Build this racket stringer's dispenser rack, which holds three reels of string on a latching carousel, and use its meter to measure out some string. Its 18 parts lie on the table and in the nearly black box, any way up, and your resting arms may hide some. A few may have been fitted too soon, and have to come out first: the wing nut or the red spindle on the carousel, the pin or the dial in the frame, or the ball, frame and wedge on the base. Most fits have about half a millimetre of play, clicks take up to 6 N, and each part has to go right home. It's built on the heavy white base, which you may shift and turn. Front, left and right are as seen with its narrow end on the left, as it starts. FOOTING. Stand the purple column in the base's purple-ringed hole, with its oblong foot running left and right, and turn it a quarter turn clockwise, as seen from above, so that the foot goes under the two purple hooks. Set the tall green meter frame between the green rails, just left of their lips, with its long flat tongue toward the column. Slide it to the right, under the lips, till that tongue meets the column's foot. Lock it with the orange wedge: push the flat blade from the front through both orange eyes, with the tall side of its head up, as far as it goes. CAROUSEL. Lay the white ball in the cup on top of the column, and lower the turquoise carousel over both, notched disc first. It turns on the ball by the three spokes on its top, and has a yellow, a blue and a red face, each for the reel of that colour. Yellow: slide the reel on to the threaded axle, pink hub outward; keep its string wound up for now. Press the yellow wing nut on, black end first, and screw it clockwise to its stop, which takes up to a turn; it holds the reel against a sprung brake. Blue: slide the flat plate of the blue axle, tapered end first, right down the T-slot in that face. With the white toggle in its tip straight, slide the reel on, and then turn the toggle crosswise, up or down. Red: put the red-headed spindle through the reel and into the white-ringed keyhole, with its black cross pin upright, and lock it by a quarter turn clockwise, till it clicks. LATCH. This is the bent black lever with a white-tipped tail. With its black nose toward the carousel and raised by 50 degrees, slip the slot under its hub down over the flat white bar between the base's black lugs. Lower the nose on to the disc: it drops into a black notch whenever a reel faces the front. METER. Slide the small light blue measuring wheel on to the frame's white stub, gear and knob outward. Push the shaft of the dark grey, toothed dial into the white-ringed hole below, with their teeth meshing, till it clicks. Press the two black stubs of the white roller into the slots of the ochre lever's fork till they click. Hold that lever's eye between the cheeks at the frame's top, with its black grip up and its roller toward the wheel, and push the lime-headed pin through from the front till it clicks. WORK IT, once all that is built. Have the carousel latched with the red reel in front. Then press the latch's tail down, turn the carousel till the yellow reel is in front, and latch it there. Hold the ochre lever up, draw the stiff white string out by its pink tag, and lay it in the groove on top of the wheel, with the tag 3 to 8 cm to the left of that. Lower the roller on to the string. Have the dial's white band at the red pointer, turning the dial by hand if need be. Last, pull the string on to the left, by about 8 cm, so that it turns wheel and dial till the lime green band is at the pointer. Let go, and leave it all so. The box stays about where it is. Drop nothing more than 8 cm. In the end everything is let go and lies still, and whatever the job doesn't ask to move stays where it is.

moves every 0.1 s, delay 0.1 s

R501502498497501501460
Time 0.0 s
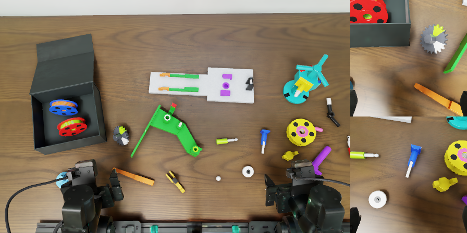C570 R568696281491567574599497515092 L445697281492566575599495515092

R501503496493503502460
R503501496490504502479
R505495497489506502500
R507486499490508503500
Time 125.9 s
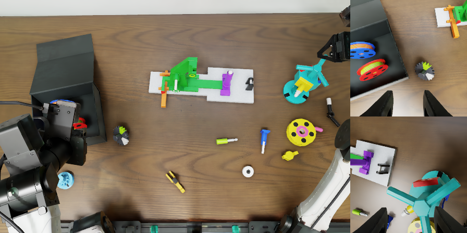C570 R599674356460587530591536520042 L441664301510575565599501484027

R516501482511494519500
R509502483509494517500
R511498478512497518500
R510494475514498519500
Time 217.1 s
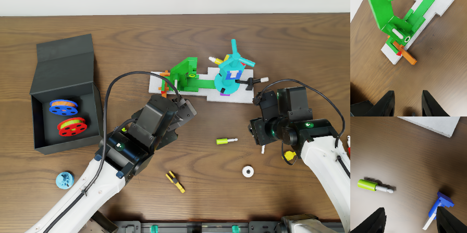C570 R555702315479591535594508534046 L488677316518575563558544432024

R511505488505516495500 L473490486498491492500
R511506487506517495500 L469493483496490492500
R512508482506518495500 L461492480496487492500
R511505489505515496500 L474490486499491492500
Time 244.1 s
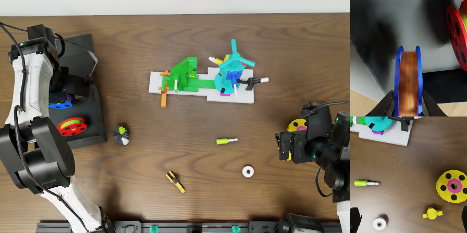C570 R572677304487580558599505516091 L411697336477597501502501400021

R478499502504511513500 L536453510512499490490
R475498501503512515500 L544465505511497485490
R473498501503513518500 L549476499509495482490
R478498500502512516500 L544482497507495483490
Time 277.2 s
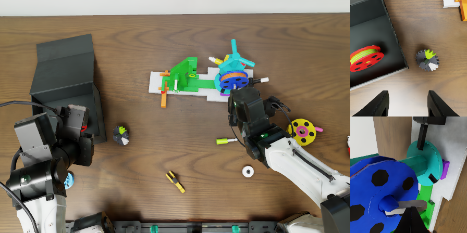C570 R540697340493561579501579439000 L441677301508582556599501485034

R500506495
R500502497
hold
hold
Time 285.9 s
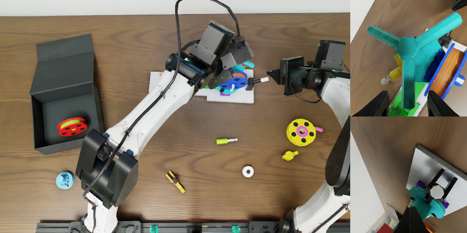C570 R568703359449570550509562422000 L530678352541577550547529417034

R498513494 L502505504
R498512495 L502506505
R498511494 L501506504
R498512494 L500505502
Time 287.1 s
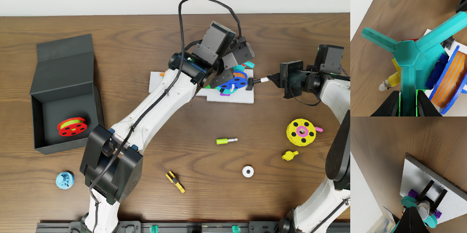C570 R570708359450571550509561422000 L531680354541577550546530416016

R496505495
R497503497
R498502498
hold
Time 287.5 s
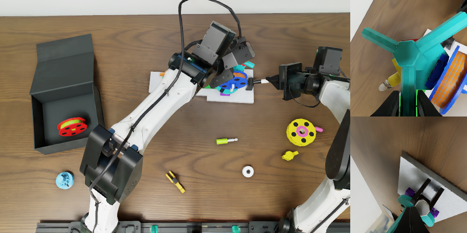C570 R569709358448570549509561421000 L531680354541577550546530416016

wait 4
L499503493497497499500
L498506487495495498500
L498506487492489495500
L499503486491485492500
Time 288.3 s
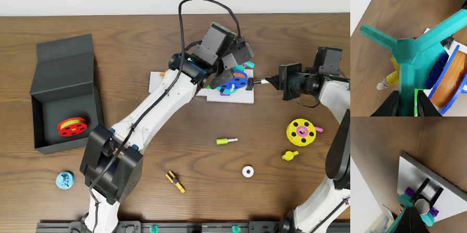C570 R569710357448570548509561421000 L530682354540578549548528417016

L502496487490482488500
L504495486489480487500
L504492487489479485500
L504491487489478485500
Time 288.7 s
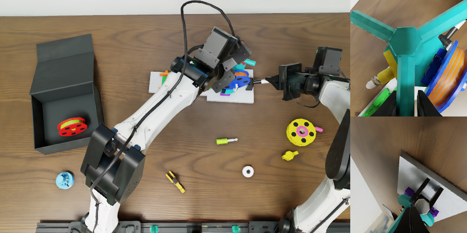C570 R569710357448570548509561421000 L531684352539579548564515424016

L504490486489478485500
L505489487489477484500
L508486491489477484500
L511483495490477483500
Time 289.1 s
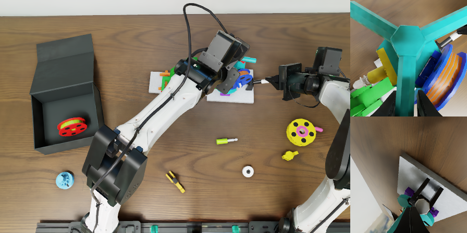C570 R569710357448570548509561421000 L533685350539579548579498439016

R495487505503499499500 L510483497491479484500
R490473511506498499500 L510484496492480485500
R490467514508497498500 L508489495492483488500
R490463514508498498500 L508491495491482488500
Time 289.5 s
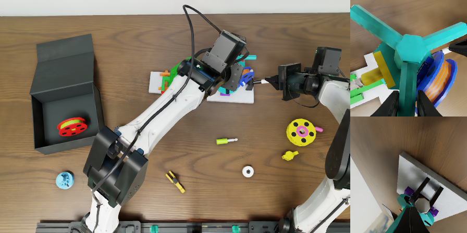C570 R568710357447570548509560421000 L535683350540578549588482457016

R494460513508499498500 L509491495491481487500
R496459511508500498500 L509494495489479486500
R497458512508500498500 L510497494488479486500
R497458512508500498500 L510497496488478485500
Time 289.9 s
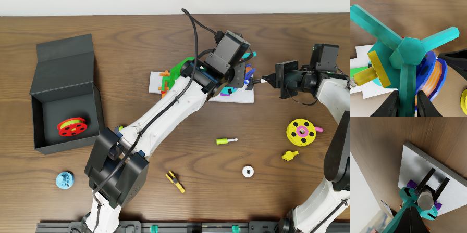C570 R565707357446570546511560421000 L538681349541577550591468475016

R497458511508501498500 L511498496487478486500
R497454512510501498500 L511499497487477486500
R497450514511501498500 L512499497487477486500
R502468508506502499500 L510499497488479487500
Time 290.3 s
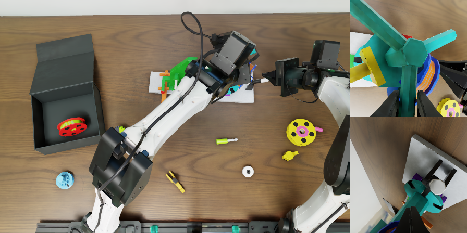C570 R564702358446570547511561422000 L541681349541576550589454498016

R506486501502503499500 L509498498489481488500
R509499497498503500500 L507498498491484490500
R508500497498503500500 L506498498493488493500
R507499498499503500500 L507498499492486492500
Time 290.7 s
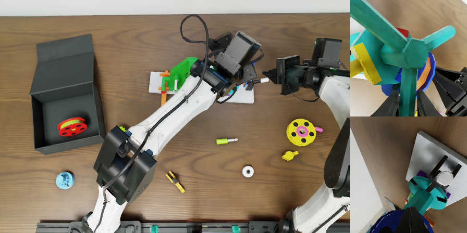C570 R564700358446570548511562422000 L543681349541576550582445516016

R505498499 L509498500491484490500
R504497500 L511498501489481488500
R505495501 L511498501488479487500
R505494502 L511498503489479487500
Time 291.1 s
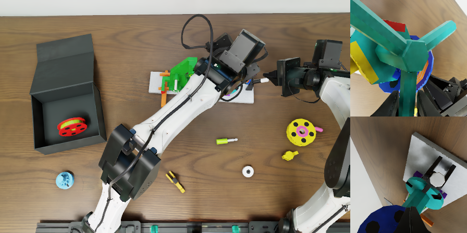C570 R565702357446570547510560421000 L546681350541577549572439534016

R505495502 L510498503489479487500
R504495502 L507497501492485491500
R503495502 L505497501492486492500
R502495501 L505497502493487493500
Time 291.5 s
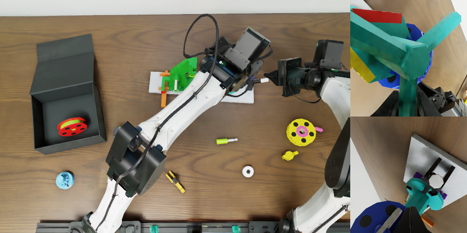C570 R565702357447570547509560421000 L548681352541576549558436551016

R501495501 L505497504493487492500
R501495501 L503497504494487493500
R500495501 L502497503494489494500
R500495501 L501497502495490495500
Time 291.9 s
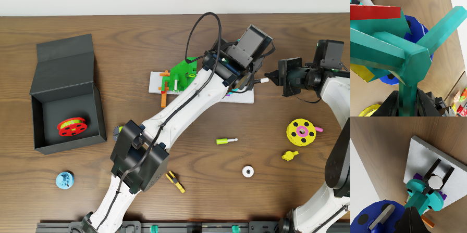C570 R566702357447571547509560420000 L549681354541577549546436562016

R500495501 L501497502496492495500
R500495501 L501497502497492496500
R500497501 L500498501497494497500
L500498500498496498500
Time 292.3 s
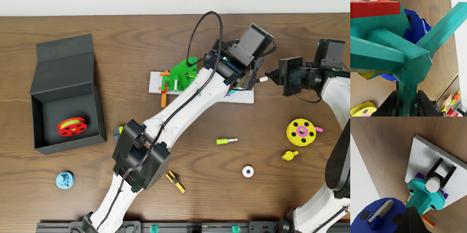C570 R566701357447570548509561421000 L550681354541577550539436566016

hold
L499498500
L499498500
hold
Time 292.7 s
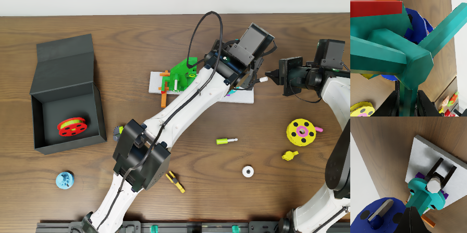C570 R566700357448570548509561421000 L550681354541577550536437568016

hold
hold
hold
L500499500501500500512
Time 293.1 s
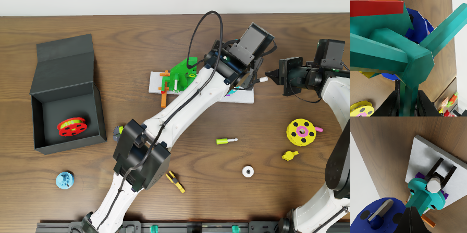C570 R566700357448570548509561421000 L550681354541577549536437569016

L500499500501500500512
L500499500500500500506
hold
hold
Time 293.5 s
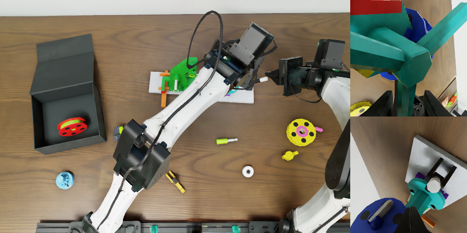C570 R566700357448570548509561421000 L550680355540577550536437569027

hold
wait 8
R504496497499502499540 L493494490499500501500
R509491494499504499540 L487487480
R514492491497507499540 L477477477499502502500
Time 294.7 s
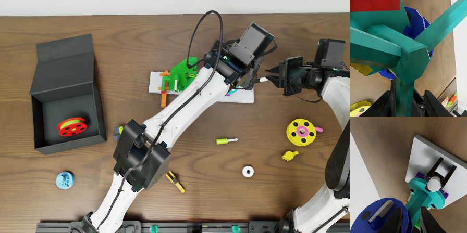C570 R566700357448571548508560421028 L549681354540578549536438569027

R517495489496509499540 L471461477502504501500
R515502488494508500540 L471457481503505500500
R515509483491509500524 L466464485504507502500
R517512479489511500508 L460474490505508505500
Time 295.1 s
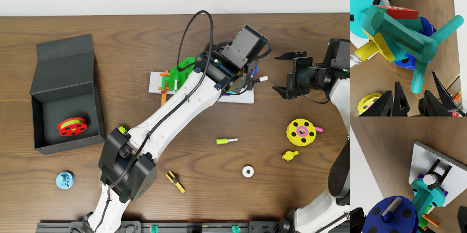C570 R571697355452572550502558419086 L543673347539579548539439569027

R518512477488512500500 L453480493505509508500
R513512481490509500500 L465485494505507506500
R513513479490509500500 L466484493506508506500
R514515476488511500500 L462486490506510507500
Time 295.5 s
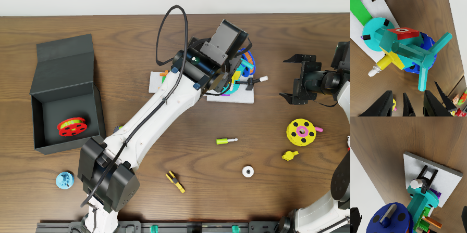C570 R577697351456576549494551414091 L531669346536580549546440565027

R517515472487513500500 L455485490507510508500
R512513479490510500500 L465485493506508505500
R512513478490510500500 L466486490506509506500
R512514475488510500500 L462491487505510508500
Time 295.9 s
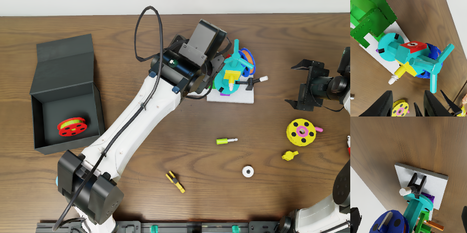C570 R581698346461579546485544412091 L520666344534580550553440560027

R515515470486512500500 L455493485506511509500
R511513477490509500500 L466491489505509506500
R511514477490510500500 L467491487506510506500
R511515474488511501500 L464495484505511508500
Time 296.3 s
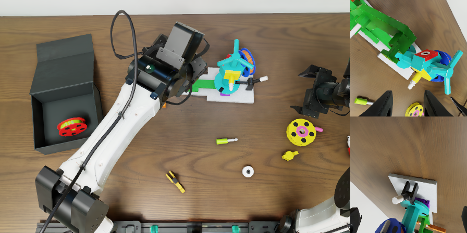C570 R586699341466584543475536410091 L508664341531580551563442553027

R513517469485513501500 L456497482505511509500
R510514476489510500500 L468494486505510507500
R509514476489510500500 L469495485505510508500
R509514472487511500500 L466498483505511509500
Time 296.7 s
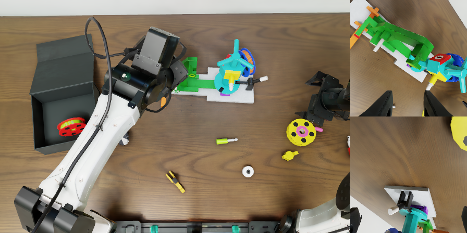C570 R590701336469587538465527410091 L497663337528581552570446546027

R512516468485513501500 L457499480505511510500
R512515468485514500500 L456497479506512511500
R512515467485514500500 L457497477507514511500
R511514467485514500500 L459499477506514512500
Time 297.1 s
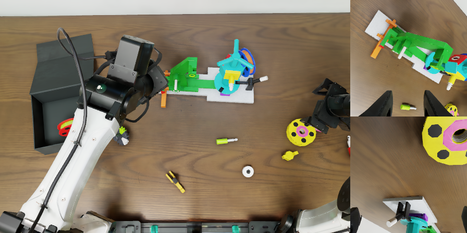C570 R594702330473591532456518412091 L486663333525581553577451540027

R510515467485514500500 L460502476506515513500
R509516467485514500500 L461503475506515513500
R508516467485514500500 L461505474505516514500
R503523475488510500500 L463507472505516514500
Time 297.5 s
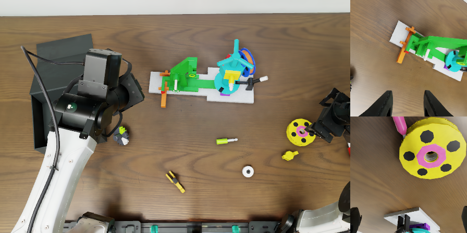C570 R598704322477594524442506418091 L470663326519581555587460528027

R497530483491507499500 L466510471504517514500
R492535487492504500500 L468513470504518514500
R492529488493503501500 L469514471504518514500
R492523487493501502500 L470516470504519515500
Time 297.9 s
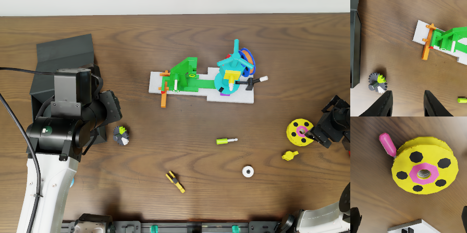C570 R600708319480596522436504423091 L457665318514581556594472517027

R492520488493500502500 L475515473503518514500
R493518489493500502500 L479516474503519513500
R493518489493500502500 L483516477502518512500
R493518489493500502500 L487516479502516511500
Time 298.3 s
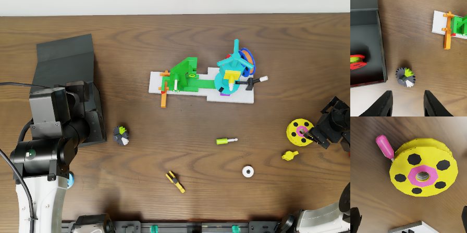C570 R599710319480596521435503424091 L447669310510582556599485504027

R494515490494499501500 L491513483502515509500
R496509494497499500500 L495510487502511506500
R499503498 L497510489501510504500
L498511490501508504500
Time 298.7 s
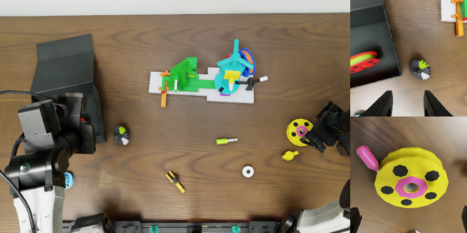C570 R598713316479596516436499423091 L443672306508582557600494494027

L498512490501508503500
L499511491501507503500
L499509492502507503500
L499509493502506502500
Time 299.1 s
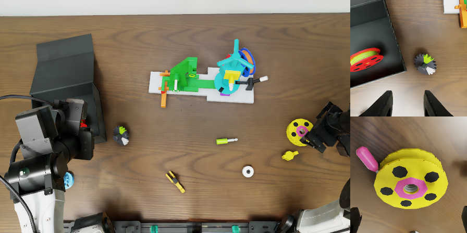C570 R598714316479597516436499423091 L441675303508583556599498489027

L499509494502506502500
L500507496502505501500
L502504498502504500500
L502502499502503500500
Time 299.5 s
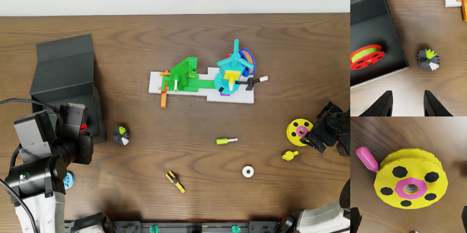C570 R598714316479597516436499423091 L440677301507583555599500486027

L502502499502502500500
L502502499502502499500
L502502499502502499500
L502502499
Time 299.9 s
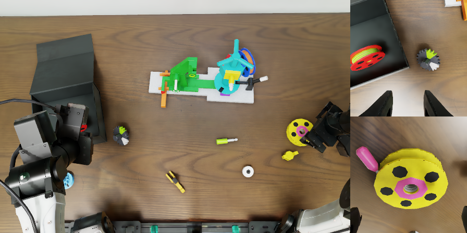C570 R598714316479597516436499423091 L440677301507583555599501485027

L502502500
hold
hold
hold
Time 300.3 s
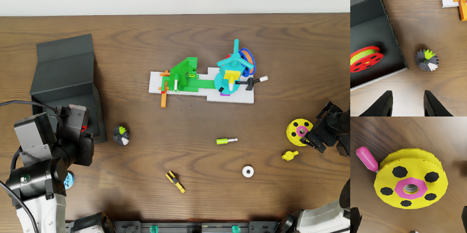C570 R598714316479597516436499423091 L441677301509582556599500484027

hold
R498506501
R496511502
R495513502500499500500
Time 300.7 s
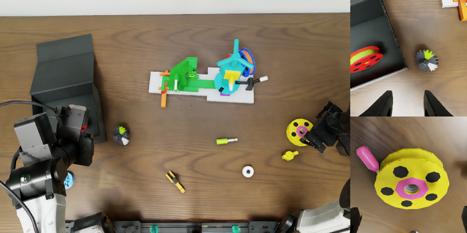C570 R598714316479596516436499423091 L441677301509582556599500484027

R496509500
R498507500
R498508501
R498509500
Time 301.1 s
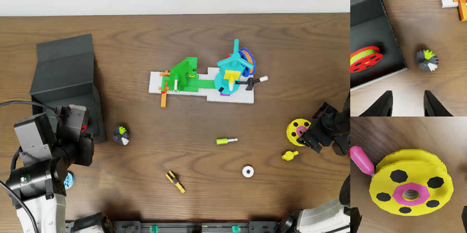C570 R597717317479596516437499422091 L441677301509582556599500484027

R497510500
R498509500500501500500
R498506500
R499504499
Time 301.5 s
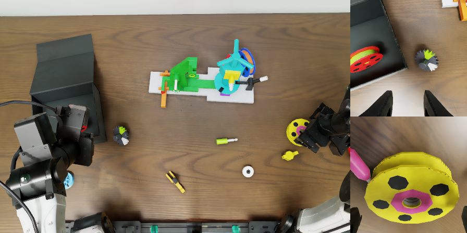C570 R596720317479596516438500422091 L441677301509582556599500484027

hold
hold
hold
R499504500
R499507500
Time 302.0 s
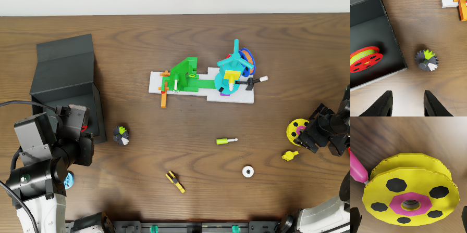C570 R596721317479596516438500422091 L441677301509582556599500484027

R498509500
R498509500
R498508501
R499506501
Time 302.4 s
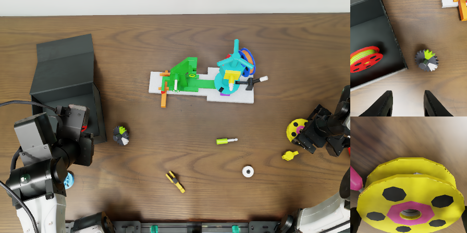C570 R595724318479596516437500422091 L441677301509582556599500484027

R500504500
hold
hold
hold
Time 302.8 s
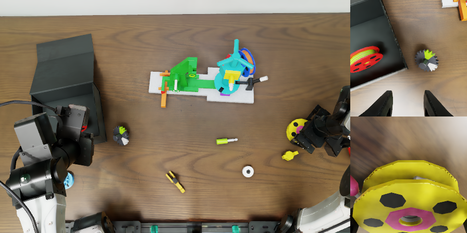C570 R595725318479596516437499422091 L441677301509582556599500484027

R500500500500501500460
R500500500500501500460
R500500500500501500460
R500500500500500500460
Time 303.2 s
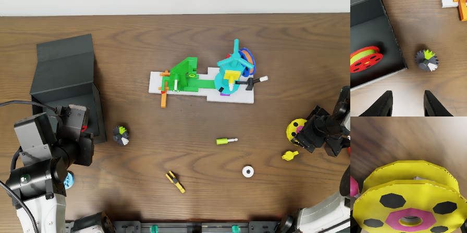C570 R595725318479596516437499422084 L441677301509582556599500484027

R500500500500500500460
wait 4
R504480508504500498490
R508459517507500497490
R507448518509495493490
R506441522513490489490
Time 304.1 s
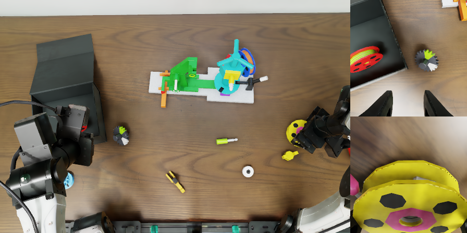C570 R594724317478597514437497423084 L441677301509582556599500484027

R498460510510483487490
R493480498506479487490
R493489496504477486490
R494492496504477485490
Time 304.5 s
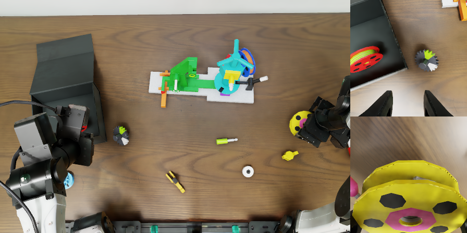C570 R593713320485597519447509416084 L441677301509582556599500484027

R496489502507476484490
R497489504508476483490
R497490504507476483490
R497490504506476483490
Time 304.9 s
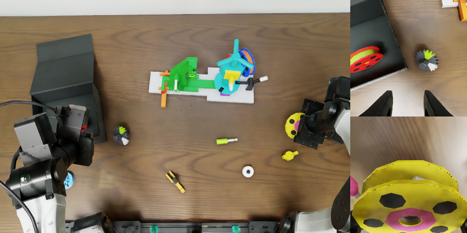C570 R590713318495598520472518406084 L441677301509582556599500484027

R498492504506477483490
R498493504506477483490
R498494503505477483490
R497494503504476483490
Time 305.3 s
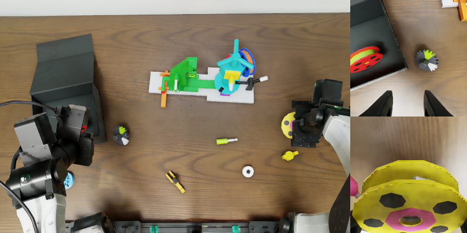C570 R587715319504597525497525403084 L441677301509582556599500484027

R497493504504476482490
R497492505504477482490
R497490505505477482490
R497488506505477482490
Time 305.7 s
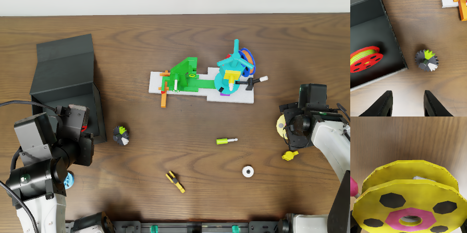C570 R584716319511595528520526405084 L441677301509582556599500484027

R497487506505477481490
R496486508505478481490
R495486507505478480490
R495485508505478480490
